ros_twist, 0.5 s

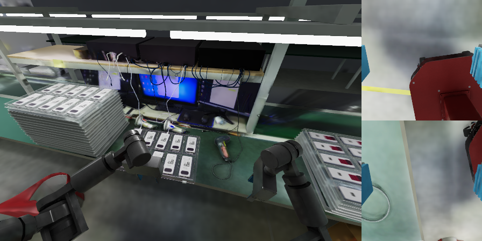R 384 -300 127, 14 5 -99, -93 36 -11, 74. L 428 141 134, 16 -3 -99, -15 -99 0, 74. Base. Camera 57 0 741, 80 0 -60, 0 -100 0

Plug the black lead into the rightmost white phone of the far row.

right_twist: {linear: {x: 0.000, y: 0.000, z: 0.000}, angular: {x: 0.00, y: 0.00, z: 0.00}}
right_gripper: {position: 0.074}
left_twist: {linear: {x: 0.000, y: 0.000, z: 0.000}, angular: {x: 0.00, y: 0.00, z: 0.00}}
left_gripper: {position: 0.074}
cmd_vel: {linear: {x: 0.049, y: -0.008}, angular: {z: 0.039}}
